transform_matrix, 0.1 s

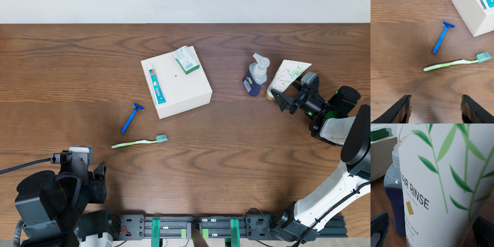R 439 -290 88, 70 70 -14, 70 -71 1, 69. L 153 251 210, 72 -2 -70, -4 -100 0, 45. Camera 65 33 788, 32 0 -95, 0 -100 0
right matrix: 0.092 0.704 0.704 0.439 0.111 -0.710 0.695 -0.290 0.990 0.014 -0.143 0.088; gripper: 0.069
left matrix: 0.697 -0.035 0.717 0.153 -0.026 -0.999 -0.024 0.251 0.717 -0.001 -0.697 0.210; gripper: 0.045

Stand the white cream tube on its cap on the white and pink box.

right matrix: 0.103 0.696 0.710 0.442 0.101 -0.718 0.689 -0.293 0.990 0.000 -0.144 0.083; gripper: 0.061
left matrix: 0.697 -0.035 0.716 0.153 -0.025 -0.999 -0.024 0.252 0.717 -0.001 -0.697 0.210; gripper: 0.046
